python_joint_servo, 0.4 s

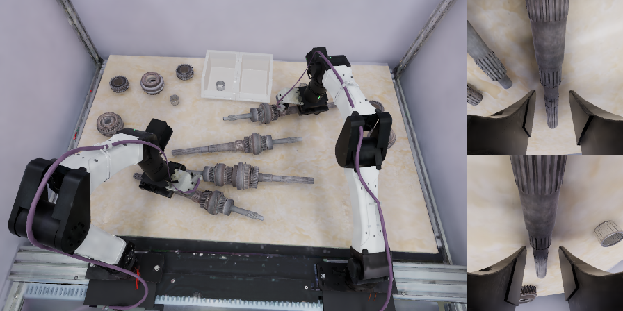R joints 10 151 141 -70 -1 -95, 551 -239 22, 17 7 -98, 95 26 18, 47. L joints -16 89 49 -50 10 93, 238 248 25, -6 -17 -98, -95 31 0, 49. Camera -81 16 840, 46 2 -89, 4 -100 0
right.servo_j([0.168, 2.635, 2.469, -1.215, -0.025, -1.665])
right.gripper.move(0.047)
left.servo_j([-0.274, 1.558, 0.856, -0.867, 0.171, 1.615])
left.gripper.move(0.049)

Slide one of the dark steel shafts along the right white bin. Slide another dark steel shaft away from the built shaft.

right.servo_j([0.167, 2.634, 2.479, -1.228, -0.031, -1.668])
right.gripper.move(0.046)
left.servo_j([-0.274, 1.561, 0.855, -0.865, 0.171, 1.615])
left.gripper.move(0.050)
